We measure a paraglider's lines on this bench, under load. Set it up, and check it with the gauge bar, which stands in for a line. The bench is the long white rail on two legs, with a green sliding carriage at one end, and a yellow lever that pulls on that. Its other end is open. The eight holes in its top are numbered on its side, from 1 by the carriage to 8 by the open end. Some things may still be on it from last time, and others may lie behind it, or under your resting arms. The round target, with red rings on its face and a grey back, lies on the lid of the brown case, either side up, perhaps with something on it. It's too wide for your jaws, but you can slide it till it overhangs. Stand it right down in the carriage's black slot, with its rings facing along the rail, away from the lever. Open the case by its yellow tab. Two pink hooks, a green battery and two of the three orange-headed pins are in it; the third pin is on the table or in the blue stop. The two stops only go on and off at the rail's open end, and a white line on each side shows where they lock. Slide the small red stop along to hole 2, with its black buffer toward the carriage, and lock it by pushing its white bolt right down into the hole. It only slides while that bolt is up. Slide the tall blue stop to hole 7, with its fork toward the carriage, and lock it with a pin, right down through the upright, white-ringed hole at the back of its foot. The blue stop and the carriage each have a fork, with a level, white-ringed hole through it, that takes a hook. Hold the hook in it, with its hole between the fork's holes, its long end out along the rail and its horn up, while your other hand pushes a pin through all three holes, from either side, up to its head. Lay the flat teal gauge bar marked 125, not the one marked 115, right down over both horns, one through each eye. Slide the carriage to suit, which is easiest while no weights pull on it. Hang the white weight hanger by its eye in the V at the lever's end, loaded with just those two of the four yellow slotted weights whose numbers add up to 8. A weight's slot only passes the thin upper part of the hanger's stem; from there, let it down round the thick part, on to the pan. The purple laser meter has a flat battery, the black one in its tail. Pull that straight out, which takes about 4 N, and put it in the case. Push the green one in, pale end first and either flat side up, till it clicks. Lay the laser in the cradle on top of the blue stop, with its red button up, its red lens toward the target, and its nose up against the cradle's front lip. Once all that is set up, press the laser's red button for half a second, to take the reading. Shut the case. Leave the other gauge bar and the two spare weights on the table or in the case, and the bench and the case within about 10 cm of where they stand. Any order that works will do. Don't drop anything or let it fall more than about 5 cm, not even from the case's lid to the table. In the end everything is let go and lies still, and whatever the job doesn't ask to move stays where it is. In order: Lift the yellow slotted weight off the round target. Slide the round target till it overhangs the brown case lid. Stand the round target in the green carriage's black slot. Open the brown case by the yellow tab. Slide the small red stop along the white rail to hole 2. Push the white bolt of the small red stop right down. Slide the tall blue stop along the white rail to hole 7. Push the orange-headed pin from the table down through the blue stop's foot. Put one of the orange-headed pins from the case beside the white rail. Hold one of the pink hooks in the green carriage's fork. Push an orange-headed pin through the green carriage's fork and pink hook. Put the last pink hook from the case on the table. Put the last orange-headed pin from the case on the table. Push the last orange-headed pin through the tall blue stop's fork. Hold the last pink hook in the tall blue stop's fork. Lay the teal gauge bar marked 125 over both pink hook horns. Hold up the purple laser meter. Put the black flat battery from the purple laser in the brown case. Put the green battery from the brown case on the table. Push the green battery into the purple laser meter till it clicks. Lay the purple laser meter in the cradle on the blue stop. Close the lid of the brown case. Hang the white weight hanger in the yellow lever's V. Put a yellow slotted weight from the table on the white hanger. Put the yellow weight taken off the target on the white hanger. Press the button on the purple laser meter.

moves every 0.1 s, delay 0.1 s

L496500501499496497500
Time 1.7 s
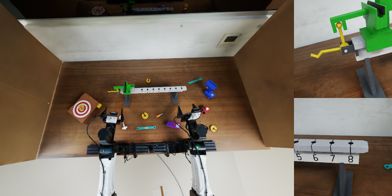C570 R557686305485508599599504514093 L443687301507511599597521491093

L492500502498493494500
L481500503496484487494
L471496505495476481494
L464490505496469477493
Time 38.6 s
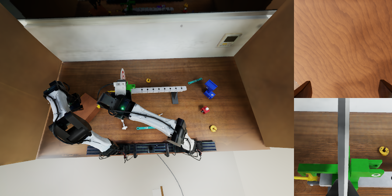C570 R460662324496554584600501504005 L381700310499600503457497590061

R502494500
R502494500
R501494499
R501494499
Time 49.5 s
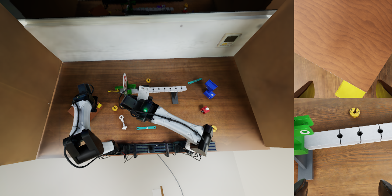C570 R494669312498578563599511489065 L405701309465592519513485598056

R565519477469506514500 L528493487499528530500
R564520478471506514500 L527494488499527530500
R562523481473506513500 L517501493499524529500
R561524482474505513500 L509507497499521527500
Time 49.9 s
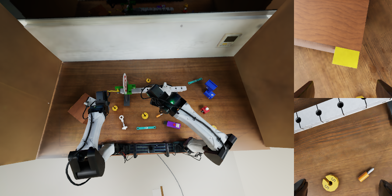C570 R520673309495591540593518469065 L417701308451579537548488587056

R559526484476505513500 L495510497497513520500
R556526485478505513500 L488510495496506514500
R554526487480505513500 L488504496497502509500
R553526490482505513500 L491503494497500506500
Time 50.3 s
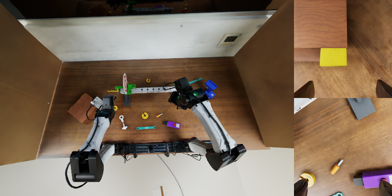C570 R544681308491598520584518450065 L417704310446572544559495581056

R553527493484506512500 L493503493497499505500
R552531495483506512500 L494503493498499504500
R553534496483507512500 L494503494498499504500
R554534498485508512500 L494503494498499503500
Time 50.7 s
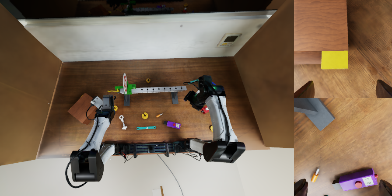C570 R567689308485599506573515434065 L416704309445572543560498580056

R554531501487510511500 L495502495499499503500
R555527505489511510500 L497500497
R556524508490511510500 L498500498
R558524508490512509500
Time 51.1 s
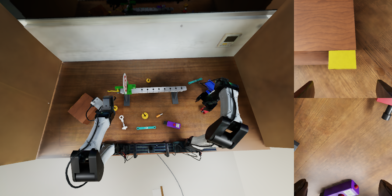C570 R589700308477597494560509420065 L415705308443571541559500581056

R559525509490513509500
R560525508489514508500
R547521507492511507500
R534517505494508505500
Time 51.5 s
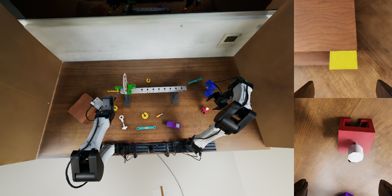C570 R611708311468594487545503411065 L415705308443571541559501581056

R515508503497504504500
R504503503499502503500
R498501501
R496502501
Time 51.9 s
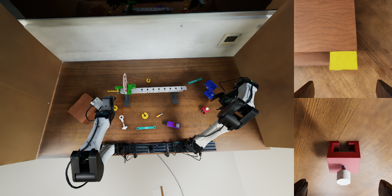C570 R616710311467593486542501409065 L415705308443571542559500581056

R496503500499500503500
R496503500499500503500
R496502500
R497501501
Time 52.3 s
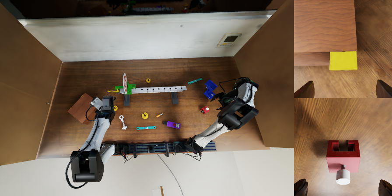C570 R615710311466593485542501409065 L415705308443571542559500581056

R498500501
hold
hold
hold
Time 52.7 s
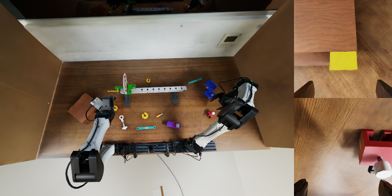C570 R615710311466593485542501409065 L415705308443571542559500581056

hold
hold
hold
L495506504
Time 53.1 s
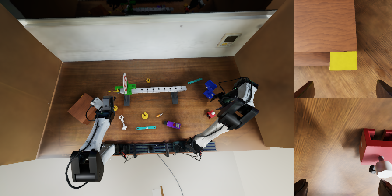C570 R615710311465593485542501409065 L415705308443571542559500581056

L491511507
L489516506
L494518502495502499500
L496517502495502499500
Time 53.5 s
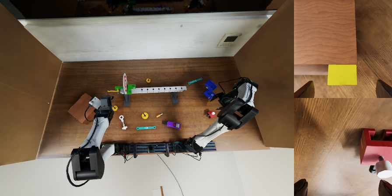C570 R615710311465593485542501409065 L411707311442569543557497582056

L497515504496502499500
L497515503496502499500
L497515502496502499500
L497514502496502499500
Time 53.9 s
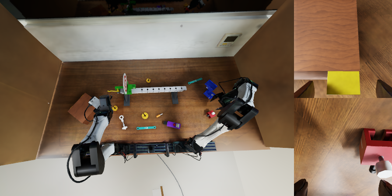C570 R615710311465593485542501409065 L409709312442569543558497582056

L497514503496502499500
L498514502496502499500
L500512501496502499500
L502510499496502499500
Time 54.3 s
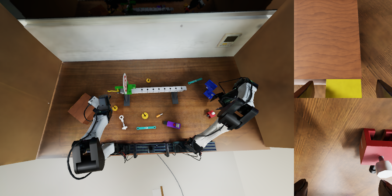C570 R615710311465593485542501409065 L407711313442569543558498581056

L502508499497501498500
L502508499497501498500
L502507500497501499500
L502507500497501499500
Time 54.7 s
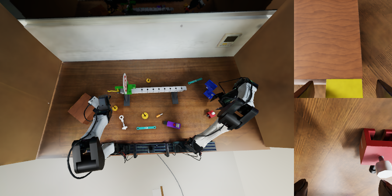C570 R615710311465593485542501409065 L408711313442569543558498581056

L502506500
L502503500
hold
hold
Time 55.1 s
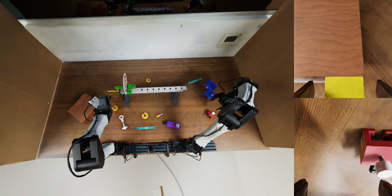C570 R615710311465593485542501409065 L408713313443571542559500581056

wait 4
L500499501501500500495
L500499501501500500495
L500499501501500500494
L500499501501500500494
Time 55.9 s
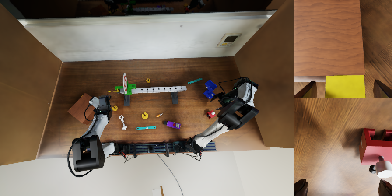C570 R615710311465593485542501409065 L408713312443571541559500581050

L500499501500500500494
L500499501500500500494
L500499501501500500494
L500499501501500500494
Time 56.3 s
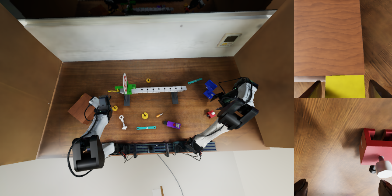C570 R615710311465593485542501409065 L408713312443571541559500581042

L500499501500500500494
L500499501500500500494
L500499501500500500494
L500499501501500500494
